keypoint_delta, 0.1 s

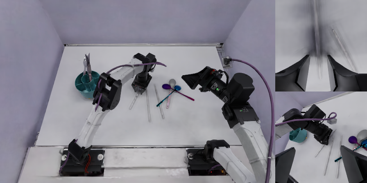R 232 569 397, -53 16 83, 73 60 34, 90. L 12 843 486, 1 100 5, 91 1 -42, 36. Camera 857, 0 87 50, 100 0 0

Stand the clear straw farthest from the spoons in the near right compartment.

R500500500500500500500499500 L498496496502498511510499507
